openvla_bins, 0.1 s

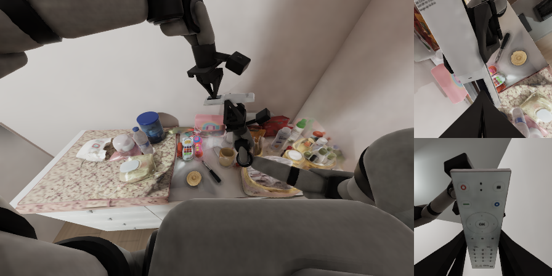R 70 -121 388, -43 -68 -59, 26 -72 64, 37. L 21 -137 384, 23 65 73, -56 70 -45, 0. Base. Camera 604, 1 -70 -72

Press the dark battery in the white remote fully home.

128 128 128 128 128 128 0 128 128 128 128 128 128 0 128 128 128
